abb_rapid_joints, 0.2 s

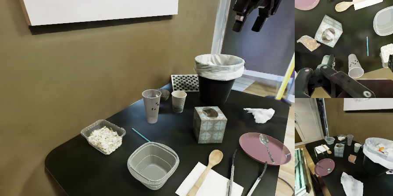R joints 0 -48 10 -146 6 112 20, 356 69 492, 22 1 -98, 26 96 7, 89. Camera 209 607 552, 63 -63 -47, -72 -70 -3
MoveAbsJ [-0.2,-48.1,9.6,-146.5,6.1,111.8,20.0], vmax, fine, tool0;
g_MoveTo 88.6;

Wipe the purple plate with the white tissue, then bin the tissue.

MoveAbsJ [-3.5,-50.8,7.8,-151.2,4.6,113.8,20.8], vmax, fine, tool0;
